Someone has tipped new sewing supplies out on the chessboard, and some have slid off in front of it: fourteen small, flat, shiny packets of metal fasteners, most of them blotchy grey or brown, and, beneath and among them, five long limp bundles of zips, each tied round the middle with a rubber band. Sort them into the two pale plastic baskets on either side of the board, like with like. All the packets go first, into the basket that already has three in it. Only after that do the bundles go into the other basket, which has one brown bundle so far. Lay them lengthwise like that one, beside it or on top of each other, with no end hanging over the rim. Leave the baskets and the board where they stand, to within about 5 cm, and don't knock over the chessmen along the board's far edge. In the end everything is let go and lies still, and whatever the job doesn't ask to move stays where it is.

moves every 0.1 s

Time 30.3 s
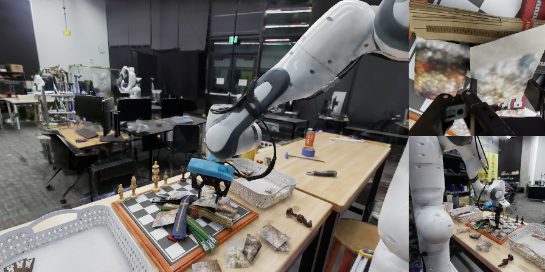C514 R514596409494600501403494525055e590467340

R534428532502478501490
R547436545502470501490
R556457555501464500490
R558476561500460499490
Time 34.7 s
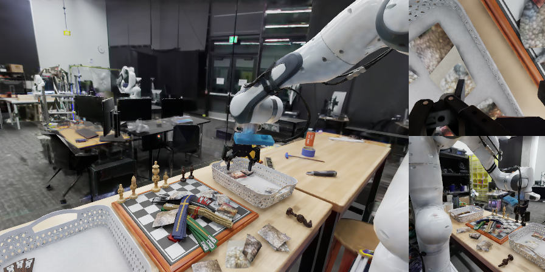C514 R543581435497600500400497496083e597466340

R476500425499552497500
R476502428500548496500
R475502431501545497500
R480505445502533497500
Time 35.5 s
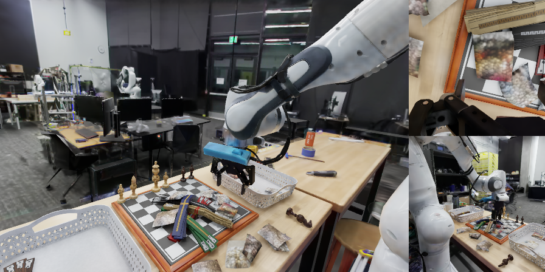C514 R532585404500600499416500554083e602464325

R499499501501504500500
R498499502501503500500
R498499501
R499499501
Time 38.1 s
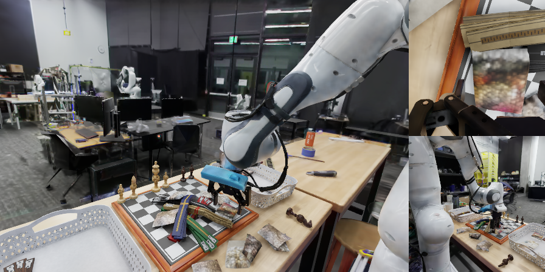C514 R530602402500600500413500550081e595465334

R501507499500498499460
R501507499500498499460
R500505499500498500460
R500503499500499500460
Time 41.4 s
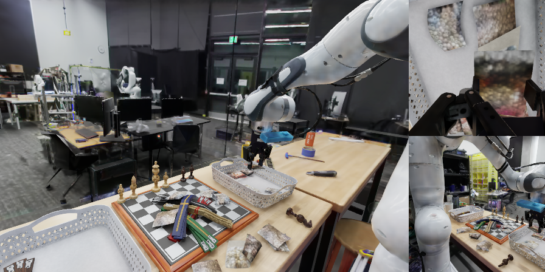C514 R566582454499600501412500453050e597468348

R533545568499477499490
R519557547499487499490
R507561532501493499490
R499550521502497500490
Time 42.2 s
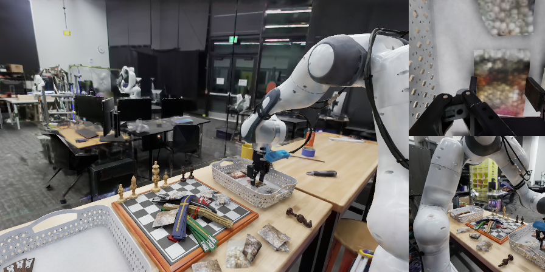C514 R574608467501600497420500440060e589479369

R495494507503500502512
R495494507503500502500
R495494507503500502500
R496495506503500501500
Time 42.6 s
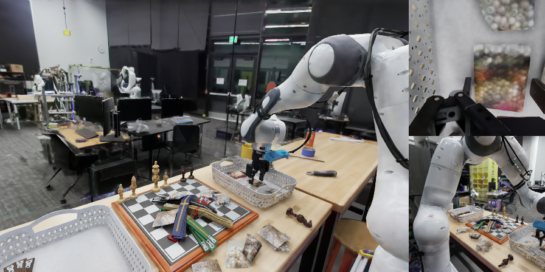C514 R573607468501600499420500440068e589479370

R498496503
R499497501
R500497499
R501497498
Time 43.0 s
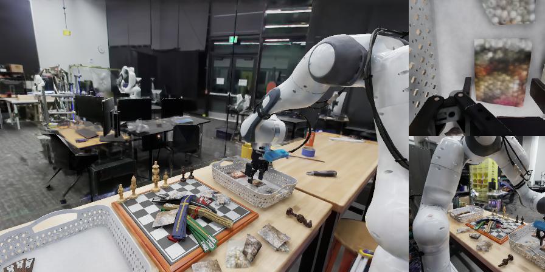C514 R572607469500600500420500440068e590479370

R501497498
R501497498
R501498498
R501499497
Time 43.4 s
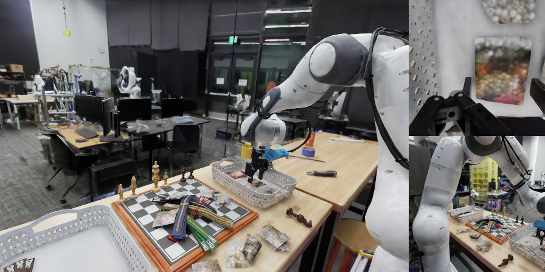C514 R572606470500600501420500440068e590479369

R501500497
R501500497
R501501497
R501501497
R501500497
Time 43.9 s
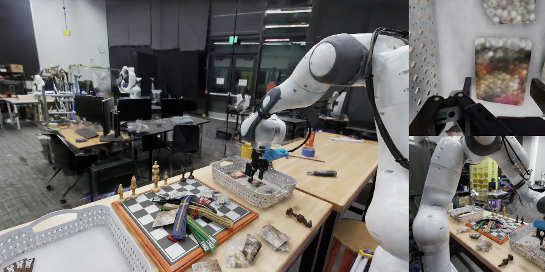C514 R572606469500600500420500440068e590479369

R501500497
hold
hold
hold
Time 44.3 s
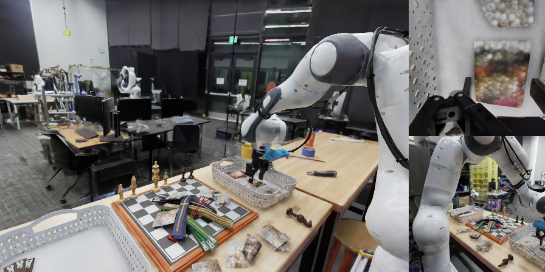C514 R573606469500600500420500440068e590478369

hold
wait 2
R499484501
R499468501
R489443494499495500515
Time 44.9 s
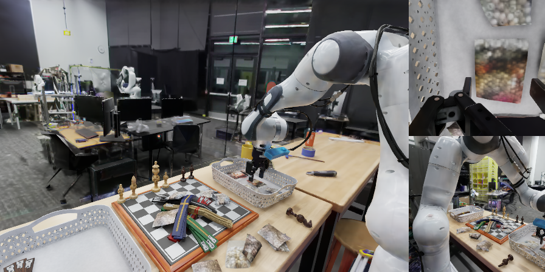C514 R573602469500600501420501440070e591477367

R480424487498491501515
R456431473498484501513
R438446460498479502500
R424471450498474501500
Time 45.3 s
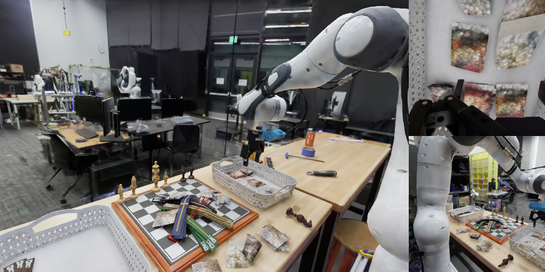C514 R560582461499600500429499429083e593471356

R419491445497472501500
R420503444497471501500
R423506445497471501500
R428507449497474501500
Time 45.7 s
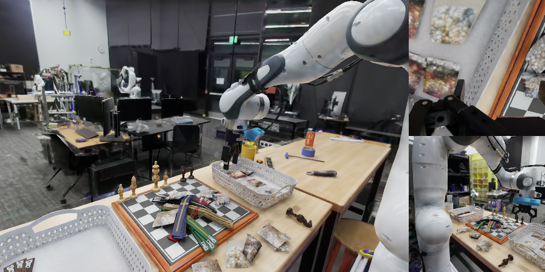C514 R534581444499600498451497413083e591469350

R431507453498477501500
R446510464498483501500
R458514474498488501500
R477513488499493501500
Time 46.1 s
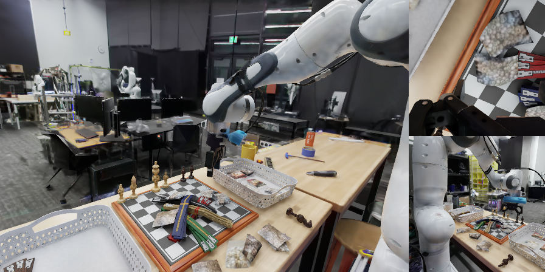C514 R518583430499600496466496406083e588469348

R488511499499496501500
R493509505
R494507507
R494507507
R494507507
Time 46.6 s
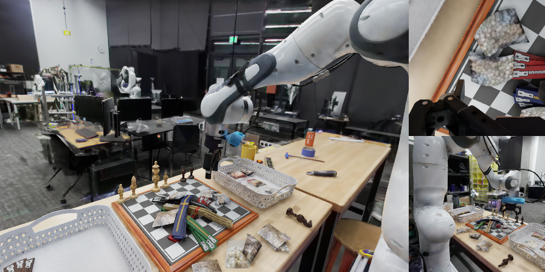C514 R517584429499600496467496406083e587470348

R494506507
R495504506
R495501504
R495499503
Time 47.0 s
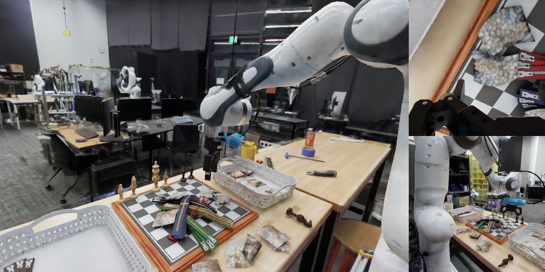C514 R516586431499600496469496405083e586470349

R496498501
R498498499
R499499498
R501499498
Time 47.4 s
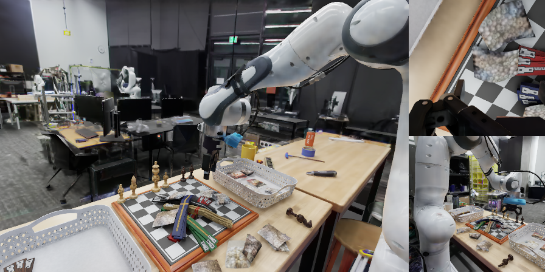C514 R515585431498600496469495405083e586470350

R501500498
R502500499
R502500499
R502500499
R501500498
R501500498
R501500498
R501500498
R501500498
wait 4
R499511498502496499500
R498524496503492499500
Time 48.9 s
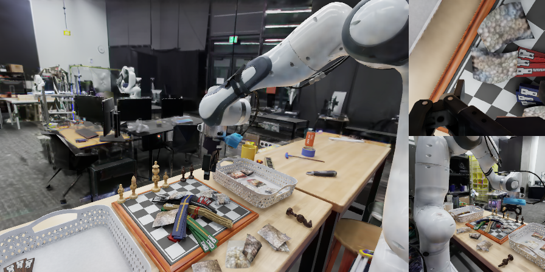C514 R515586430499600495470495405083e585471350

R499534496504490499500
R499541499505491499500
R500540502505494499500
R500536504504496500500
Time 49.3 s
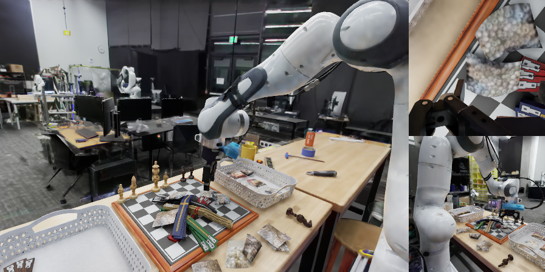C514 R515597428500600496476496403083e583472352

R499530504504497500500
R499525505503498500500
R499519504503498501500
R499515504503498501500
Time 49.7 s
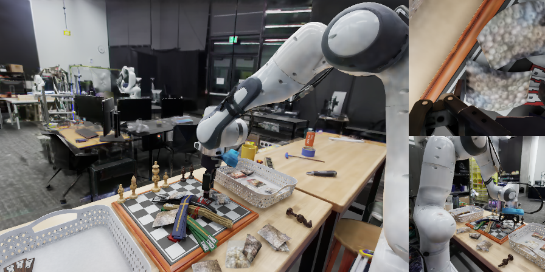C514 R515604428500600496477496403083e580474355

R499510504504498501500
R499506504503499501500
R499504504503499501500
R499504503503499501500
R499504503503499501500
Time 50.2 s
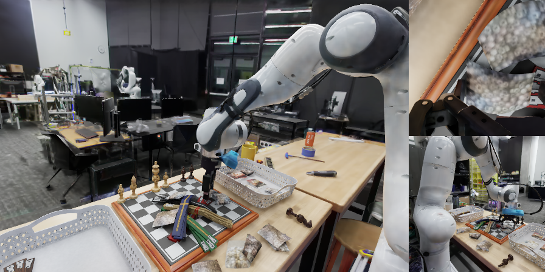C514 R515604429500600496478496403083e580474356

R499504503503499501500
R500504503503499500500
R500504502
R501504501
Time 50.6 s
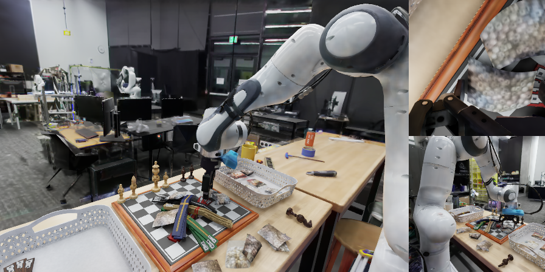C514 R514604429500600497479497402083e580474356

R501504501
R501504501
R501504501502500500460
R501504501502500500460
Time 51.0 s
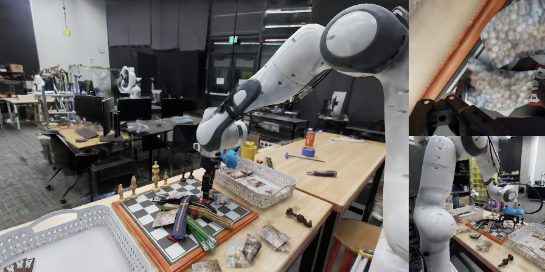C514 R514604429500600498479498402077e580474355

R502505501502500500460
R504509502501501500460
R505511500500501499460
R505511501500501499460
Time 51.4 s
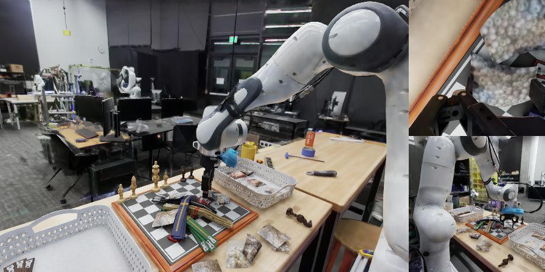C514 R513603429499600499479498402063e580474355

R505511501500501499460
R505511501
R505511501
R505511501
R505511501
R505511501
R505511501
R505511501
R505511501
R505511501
R505511501
R505511501
R505511501
R505511501
R505511501
R505496501
R505482501
R515457503500508499490
R524432504500514499490
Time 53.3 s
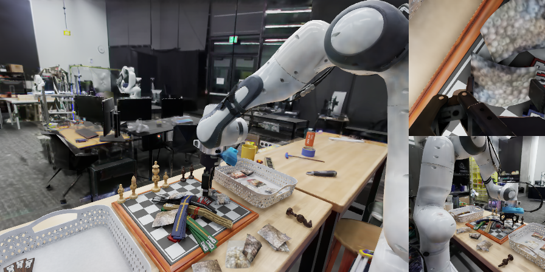C514 R514599430499600499477499403062e582473353

R549428507500523499490
R571434508501530499490
R589457507500535499490
R599478503500537498490
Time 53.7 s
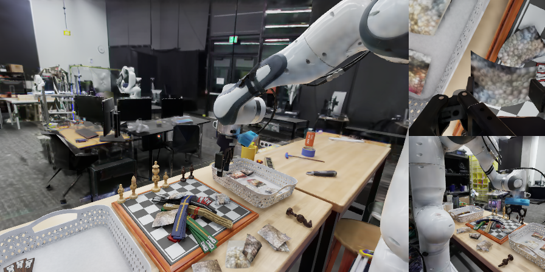C514 R532582436498600500451499413062e592468345

R601495501499536498490
R599503500499535498490
R584521499500528499490
R570536500501521499490
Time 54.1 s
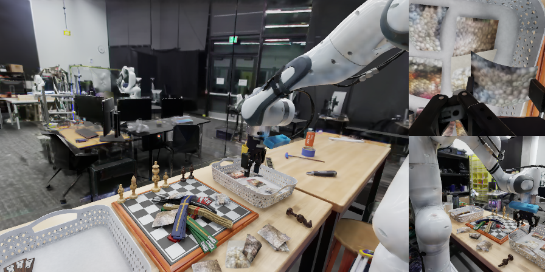C514 R561585439499600499426499433062e600466341

R544547498502513499490
R524552497501508499490
R509545499501504499490
R502537501501503500490
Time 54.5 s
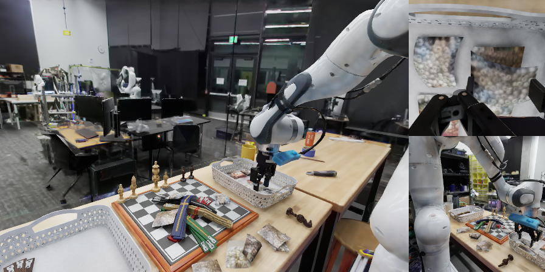C514 R569600437500600500421500438062e599467345

R500522503501503500518
R498510503501503501518
R498502503500502501518
R497498502500502501513
